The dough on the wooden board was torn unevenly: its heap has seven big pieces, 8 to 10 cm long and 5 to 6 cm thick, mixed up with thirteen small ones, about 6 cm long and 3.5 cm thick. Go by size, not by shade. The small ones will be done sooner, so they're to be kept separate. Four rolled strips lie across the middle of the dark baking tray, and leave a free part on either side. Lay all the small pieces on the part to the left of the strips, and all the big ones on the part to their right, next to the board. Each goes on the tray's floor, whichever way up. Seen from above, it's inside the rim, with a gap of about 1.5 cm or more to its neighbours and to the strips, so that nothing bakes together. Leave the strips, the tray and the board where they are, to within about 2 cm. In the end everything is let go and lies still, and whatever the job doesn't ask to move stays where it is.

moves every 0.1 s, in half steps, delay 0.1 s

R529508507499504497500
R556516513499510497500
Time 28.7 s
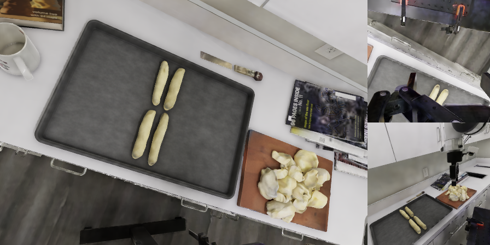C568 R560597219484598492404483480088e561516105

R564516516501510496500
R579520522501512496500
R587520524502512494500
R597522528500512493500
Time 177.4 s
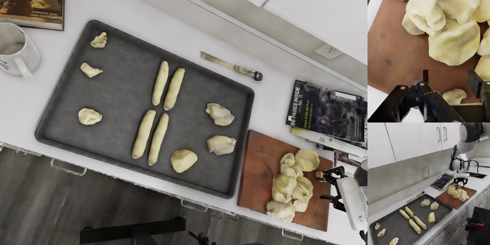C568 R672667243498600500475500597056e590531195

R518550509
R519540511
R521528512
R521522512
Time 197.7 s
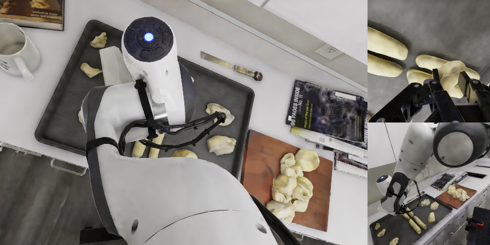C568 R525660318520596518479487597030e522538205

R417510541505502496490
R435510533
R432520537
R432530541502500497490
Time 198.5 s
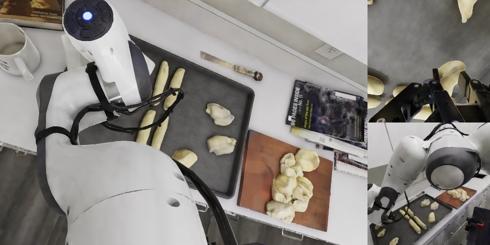C568 R508665326523595519477486596030e515550209

R483542525503502499490
R488536521
R491528518
R493526514
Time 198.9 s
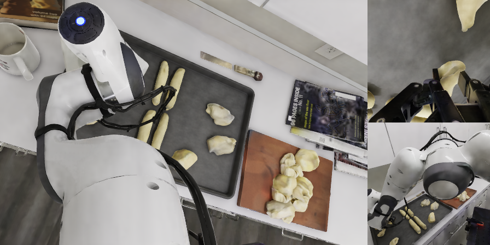C568 R507672329524595520477486596030e514556212

R494524513
R492522512
R491522511503502507490
R489522512503502507490
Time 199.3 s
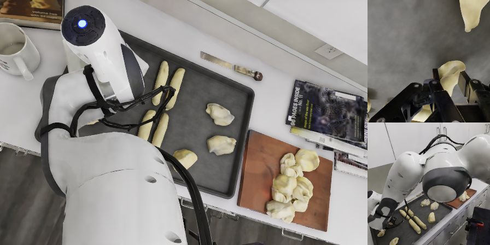C568 R509674329525595519477487596030e514559213

R489520512503502507490
R487514513504502505490
R485510512504500505490
R483506511504500505490
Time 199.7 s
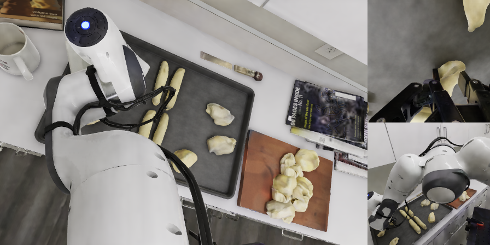C568 R509676330525595519477487597030e515560214

R484506509504500505490
R486504507504502505515
R487504506504500505515
R489504505502500504515
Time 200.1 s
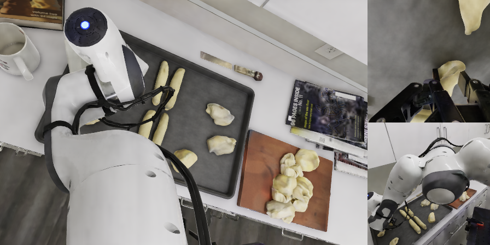C568 R508677331523595520478486597037e515561214

R493502503502500501508
hold
hold
hold
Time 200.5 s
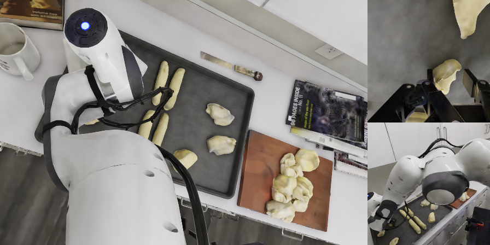C568 R507677331522595520478485596045e514561214

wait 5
R503500499
R504500498
R504500498
R504500498
hold
hold
hold
hold
R498486496
R496472492
R492442483
R491416474499498502500
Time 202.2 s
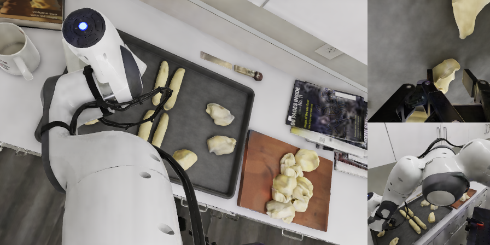C568 R507675332523595521478484596045e514559213

R518412459495492504500
R548420443491486503500
R573434433489480502500
R562454443492482502500
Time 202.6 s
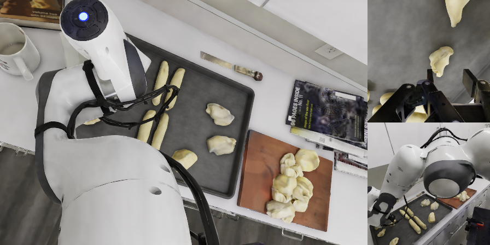C568 R510665329522595522474484595045e515551210

R565470445491480503529
R570480446491476503529
R581484446491472503526
R565486452493476503516
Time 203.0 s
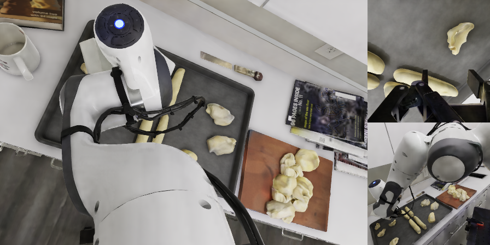C568 R522662324520596520467487594067e520543208

R564484451492476504507
R563482448494474506500
R570482448494470506500
R557482454494474506500
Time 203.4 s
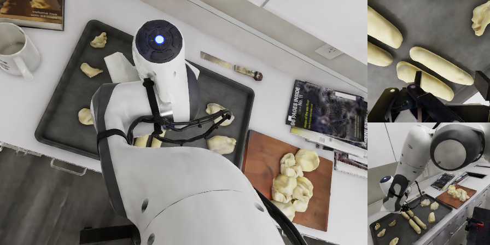C568 R533662320518596520459489591074e526538207

R560480453494474506500
R560478453494472506500
R568478452495470504500
R554480459497474505500
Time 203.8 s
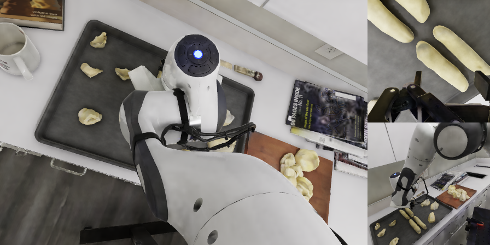C568 R545662315515597518451491587074e533533206

R557480458497474505500
R558480457497472505500
R567480453497470505500
R553480461497474505500
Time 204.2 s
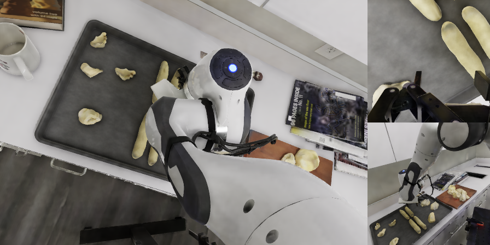C568 R557661311513598518443492582074e540530205

R555478460497474505500
R555478460498472506500
R564478458498470506500
R550478464498476506500
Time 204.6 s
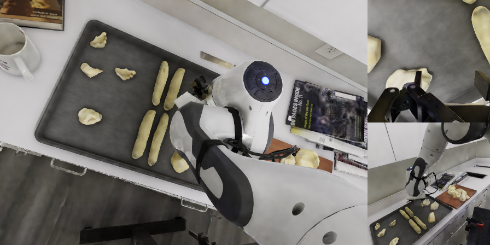C568 R568661306510598517435494575074e547527203

R553478463498476506500
R553478463500474507500
R562478462500470507500
R550478468501474506500
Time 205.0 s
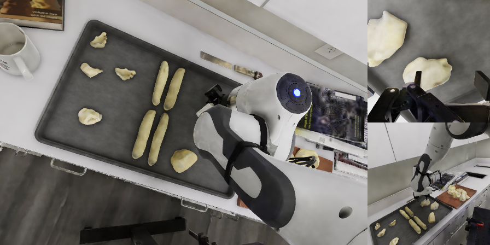C568 R579660301507599516428494569074e554525202

R555478467502474504500
R555478467502474504500
R562478464501472506500
R549478470502476504500
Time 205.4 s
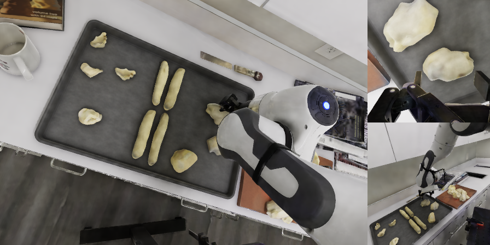C568 R590660297504599516422493562074e561524200

R554478469502474504500
R555478467501472506500
R564476466501470506500
R552478469499476504500
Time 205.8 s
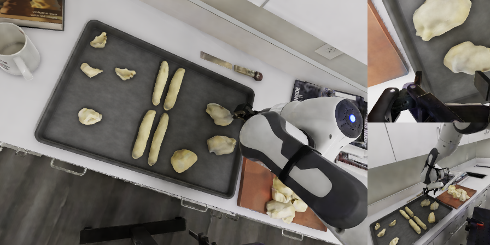C568 R602660293502599517416492554074e567523198

R553476468499474504500
R553476468498472506500
R561474466500470507500
R550474476500476507500
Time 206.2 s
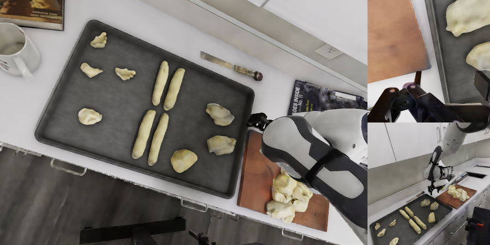C568 R613659287499599516411492545074e572523196

R556474477501476506500
R558474481501472506500
R567476479501470506500
R553476485501474506500
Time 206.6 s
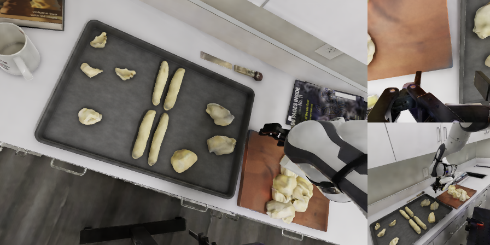C568 R623658282497599516407491536074e577522193

R560478485501474506500
R562482486501474506500
R573484484500472507500
R560486489501476506500
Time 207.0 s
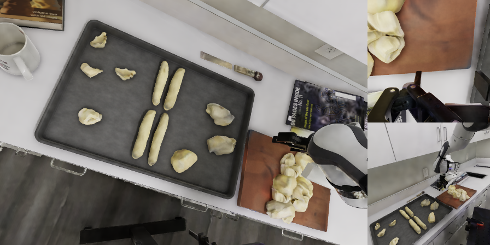C568 R634656278494599515404490527074e582523191

R566488491503474507500
R568490492503472507500
R577490489503470507500
R564490494503476507500
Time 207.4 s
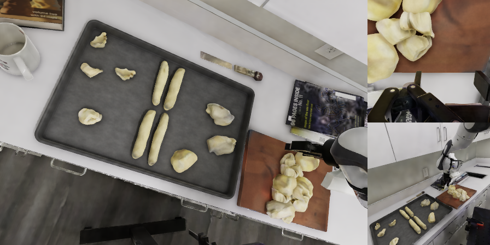C568 R645656273491599514402489518074e587524190

R568490492503476507500
R570490492506474506500
R575490492506472506500
R567490494506476506500
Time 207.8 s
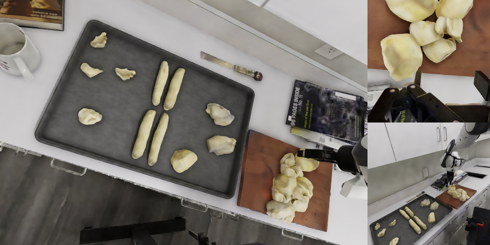C568 R656656269488598514401487508074e592527189

R560490497504478505500
R548490501504480505500
R540490505504482505500
R534490506504484505500
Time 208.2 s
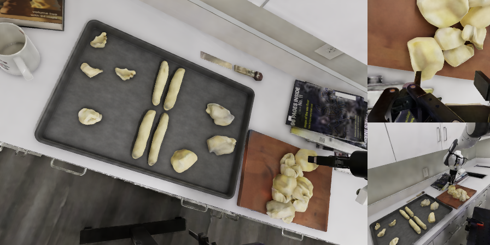C568 R664655266486598514401486501074e597530189

R530490506504486505500
R526488505502486504500
R523488506502488504500
R523488506502488504500
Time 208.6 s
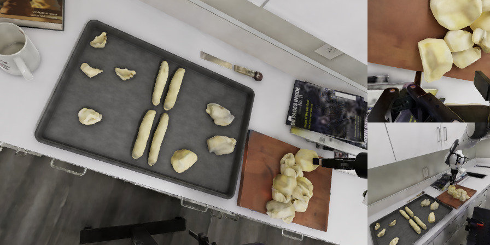C568 R668655265485598513401485497074e599532189

R522488503503488502500
R522490503503488502500
R515490503502490504500
R510490507502492504500
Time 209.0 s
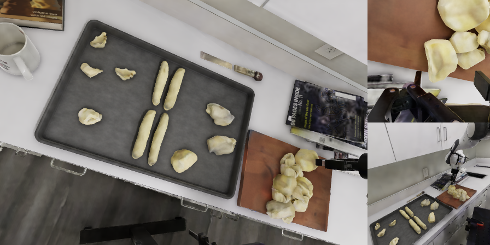C568 R670655265484598514401485495074e600532189

R506490509502492504500
R503488509502492501500
R503488509502492501500
R504488508502494501500
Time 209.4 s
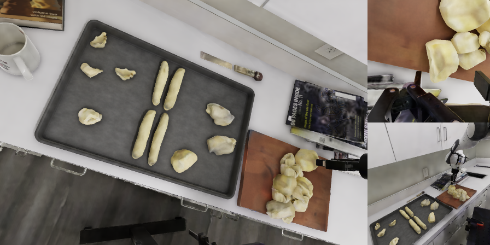C568 R670655265484598514401485494074e601533189

R505490503502494501500
R506494499
R504498498
hold
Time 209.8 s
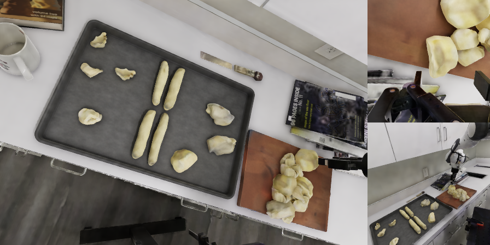C568 R671654266483597515402484492074e601533188

hold
hold
hold
hold
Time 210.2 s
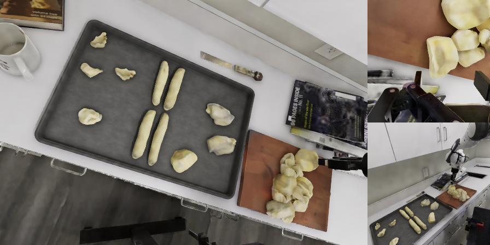C568 R671654266483597514402484491074e602534188

hold
R498518499509502501500
R494534498516504501500
R491556503518504502500
R487572506514504500500
R483574511510502499500
R484570516508502498500
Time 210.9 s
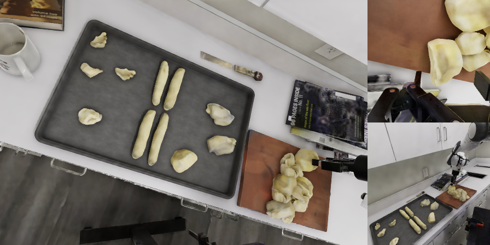C568 R670663266481596519402483491074e604536188

R486556517507502497500
R491544513507502497500
R495530511507504497500
R498522511507504497500
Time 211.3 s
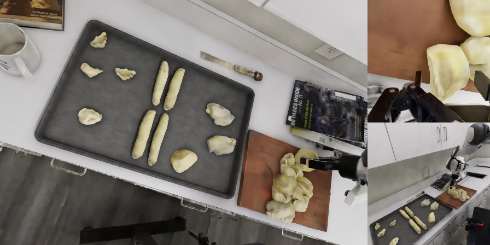C568 R667671268481596520402483491074e606540190

R499512509504504498500
R500506507
R501502506
R503502507
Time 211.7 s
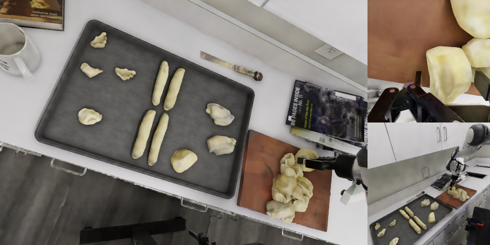C568 R667672268481596520402482491074e607541191

R503502507
R501502506
R499502502504500498460
R498502499501500498460
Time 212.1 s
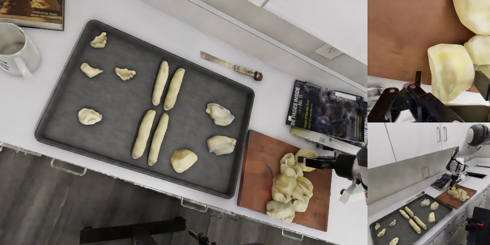C568 R668672269482596522402483492071e607541191

R498502496501500498460
R499502494498500499460
R497502493498500499460
R497502493498500499460
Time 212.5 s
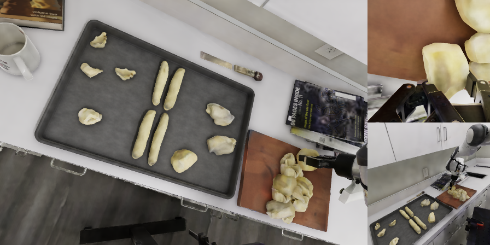C568 R668672270482596523402484492045e607541191

R497502493498500499460
R497502493498500499460
R497502493
R497502493
R497502493
R497502493
R499490490
R502478487
R506450480
R512424474
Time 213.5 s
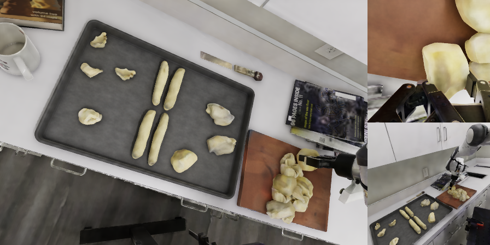C568 R668672269483596523402484492045e606540190

R514392468
R510372463
R499396466
R491428470497498505490
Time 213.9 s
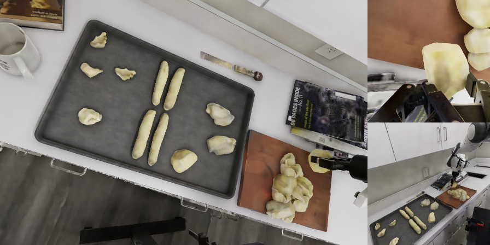C568 R673659267485596524401486492045e604536188

R485462476497498505490
R486484478497498505490
R486488481497498505490
R489486483497498505490
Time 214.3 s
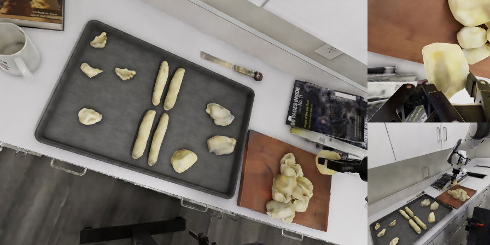C568 R672656266484596524401485492045e602532186

R493482486
R497484491
R499488494
R497496498
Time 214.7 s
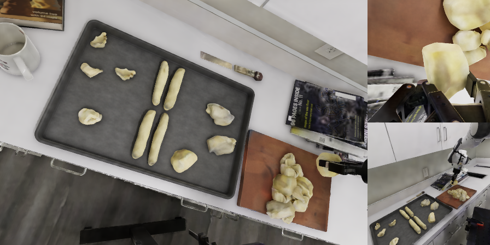C568 R671654264482596523402484492045e602532185

R496500502
R498504503
R501504503
R503502502
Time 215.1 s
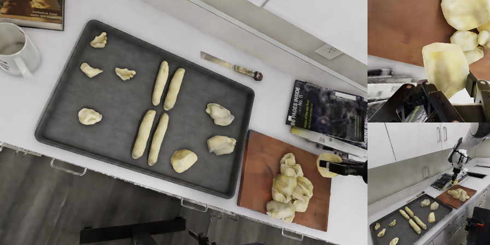C568 R670654264482596522402484491045e602531185

R503502502
R503502502
R502502504
R502502504
R502502504
R503502502
R503502502
R503502502
R503502502
R503502502
R503502502
R474504509
R445506518499502497490
R433506521
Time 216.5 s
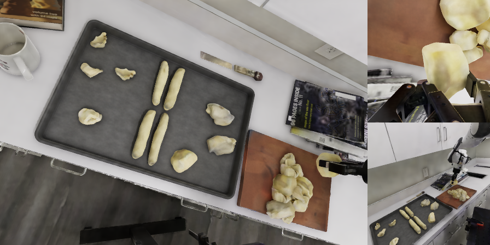C568 R669654265482596523402483492045e601531185

R416504521496502495490
R407498517496502495490
R399492515496502495490
R420490505
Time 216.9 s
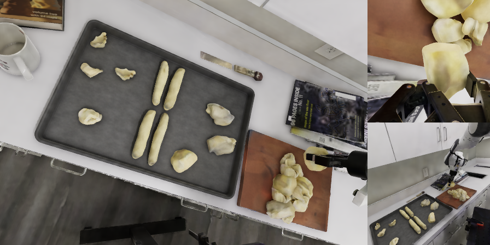C568 R657657271482596521402484493045e597529187

R421490503498502496490
R420490502498504496490
R410492505496504495490
R424492502499504494490
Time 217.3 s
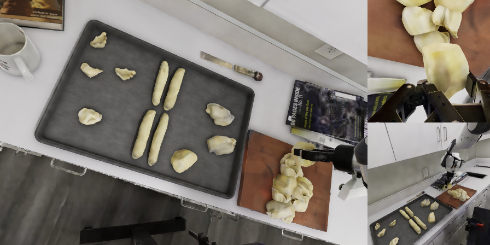C568 R645657274483596520402484494045e592526188

R420492505497502493490
R417492505499504494490
R410494505496504495490
R427492502
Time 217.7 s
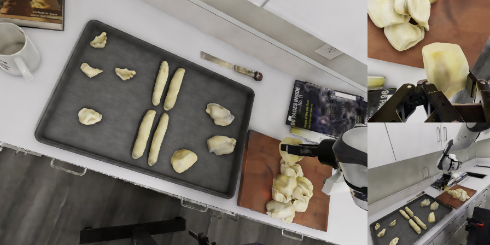C568 R633657277484597519401485495044e587524189

R426492503
R423492504499504494490
R415494506499504494490
R430492501499502494490
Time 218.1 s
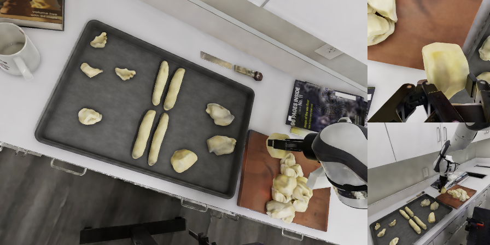C568 R620658281485597518401486496044e582522190

R426492503499502494490
R425492505499504494490
R415494508497504493490
R431492502
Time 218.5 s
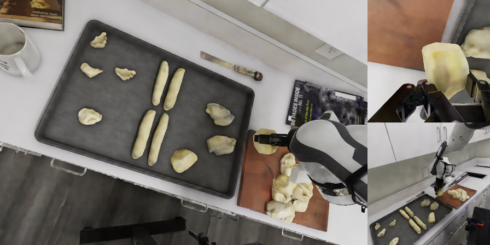C568 R610659283487598517401487498044e578521191

R427492505
R427492505498504496490
R419494506498504496490
R436494503
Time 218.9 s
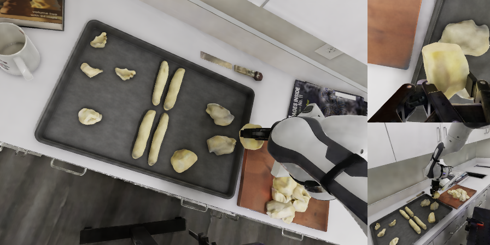C568 R598659287488598516401488499044e574521193

R432494505
R431494507499504494490
R422494508499504494490
R437494504499502494490
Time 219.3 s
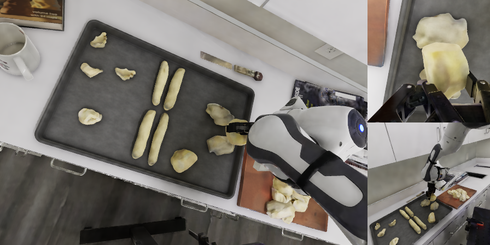C568 R587659290488598515401488500044e570521194

R435496504499502494490
R435500507499504494490
R428502510499504494490
R445502507499504494490
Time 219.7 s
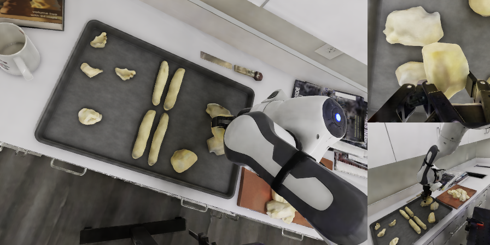C568 R575659292489598514401489501044e566521195

R445514511499504494490
R444526516499504494490
R447532518499502494490
R458546520
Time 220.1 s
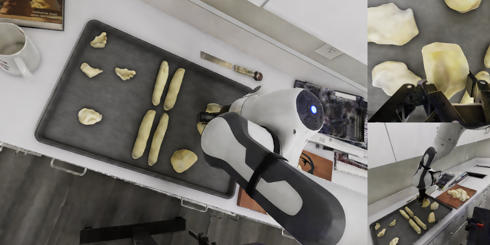C568 R564661294491599513400490502044e562522198

R473552523
R487554523
R499542519
R505536518
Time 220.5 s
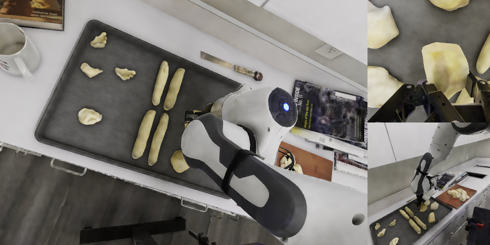C568 R559668295491599512400491502044e560525202

R506530516
R507528514
R506526513
R507524512
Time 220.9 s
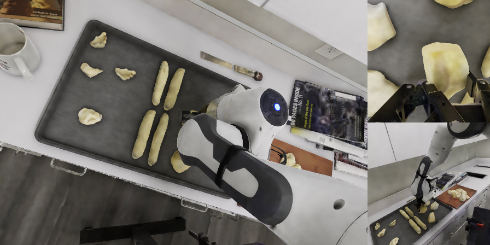C568 R559672296491599512400491502044e560528205

R505522511
R505522511
R505520511
R505514511
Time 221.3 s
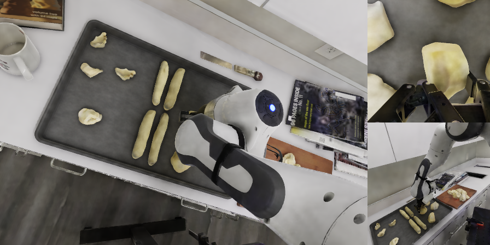C568 R559675296491599512400491502044e560530206

R505510511
R506506509
R504504508
R506504506501502496515
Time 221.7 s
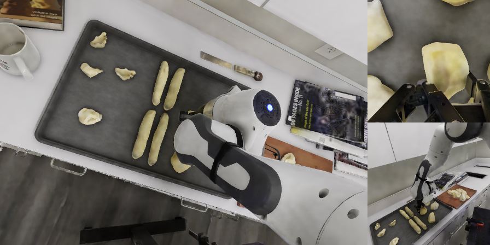C568 R559676297491599512400491502044e560531207

R506504506501502496515
R506504506499500497515
R504502505501500498509
R503504502
